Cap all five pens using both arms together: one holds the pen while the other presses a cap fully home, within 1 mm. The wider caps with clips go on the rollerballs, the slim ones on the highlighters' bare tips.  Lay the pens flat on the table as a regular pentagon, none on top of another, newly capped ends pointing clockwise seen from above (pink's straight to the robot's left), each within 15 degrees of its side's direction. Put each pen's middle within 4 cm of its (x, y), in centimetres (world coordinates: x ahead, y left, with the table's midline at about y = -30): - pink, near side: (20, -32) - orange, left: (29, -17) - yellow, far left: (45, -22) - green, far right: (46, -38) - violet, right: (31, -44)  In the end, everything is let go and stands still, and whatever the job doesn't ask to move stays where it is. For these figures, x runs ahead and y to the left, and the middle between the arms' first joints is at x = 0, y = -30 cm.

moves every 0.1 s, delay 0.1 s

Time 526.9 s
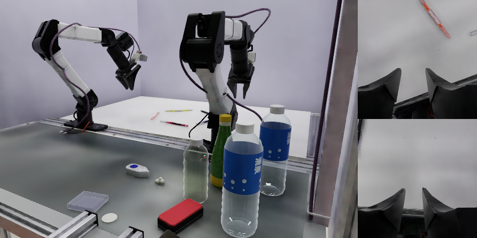C515 R559548497521583552592501460031 L442549563543582537566499425045

hold
hold
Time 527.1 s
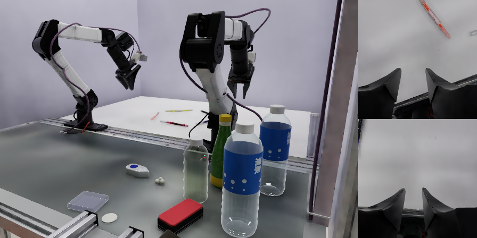C515 R559548497521583552592501460031 L442549563543582537566499425045

done
